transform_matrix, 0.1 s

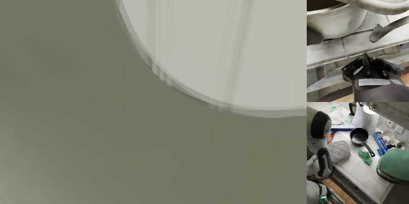R 218 76 -81, 46 -16 -88, -25 -97 4, 0. Camera -1058 1280 964, 31 -78 -54, -93 -37 0
matrix: 0.855 -0.247 0.457 0.218 -0.196 -0.968 -0.156 0.076 0.481 0.044 -0.876 -0.081; gripper: 0.000

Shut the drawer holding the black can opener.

matrix: 0.839 -0.240 0.489 0.223 -0.195 -0.971 -0.141 0.086 0.508 0.023 -0.861 -0.081
